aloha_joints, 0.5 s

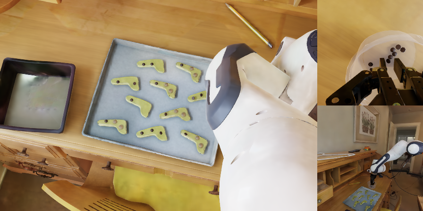R joints -15 44 -5 -96 17 145 -60, 661 -216 16, 12 6 -99, -48 87 0, 16. Camera 323 -14 843, 36 3 -93, 8 -100 0
[-0.253, 0.773, -0.090, -1.682, 0.302, 2.538, -1.049, 0.19]

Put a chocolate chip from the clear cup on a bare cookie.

[-0.251, 0.783, -0.093, -1.664, 0.303, 2.525, -1.046, 0.00]
